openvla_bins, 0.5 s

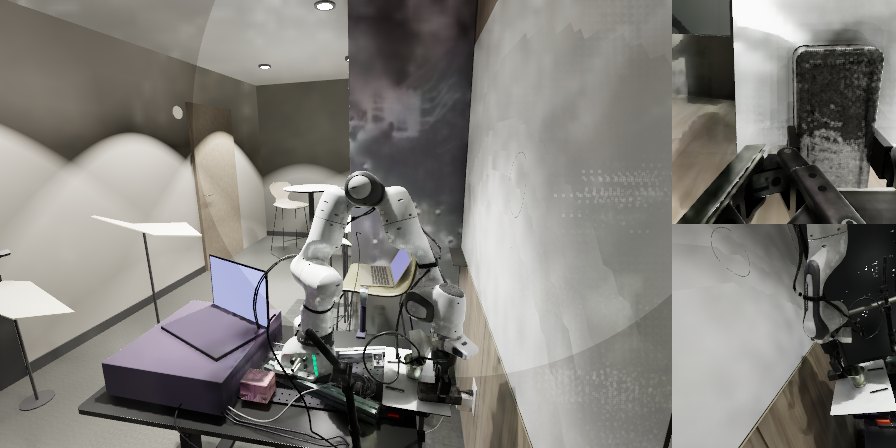R 320 521 1019, -3 97 23, 13 -22 97, 51. Camera 798, 0 -98 -22

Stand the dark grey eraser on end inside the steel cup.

129 62 114 161 150 166 31
